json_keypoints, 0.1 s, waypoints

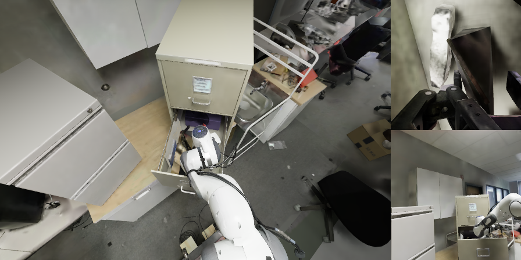R 559 -278 223, -3 -17 -99, 80 58 -12, 51. Camera 284 -8 1178, 42 -28 -86, -55 -83 0
{"arm": {"points": [562.1, -257.4, 341.0, 530.1, -298.4, 227.1, 587.1, -257.0, 218.4]}}

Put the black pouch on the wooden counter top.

{"arm": {"points": [554.1, -261.4, 328.0, 522.9, -302.8, 214.1, 578.9, -260.6, 205.4]}}
